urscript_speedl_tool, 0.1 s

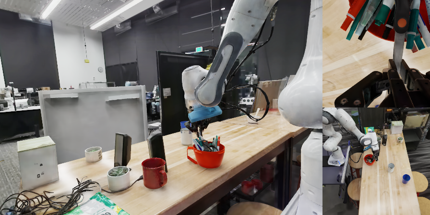R 180 238 815, 16 93 32, -97 20 -10, 13. Camera 348, -1 11 99, 100 5 0

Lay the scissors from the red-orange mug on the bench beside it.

speedl(in_tool([-0.035, -0.022, -0.051, -0.29, 0.45, -0.06]), a=5)
rq_move(254)
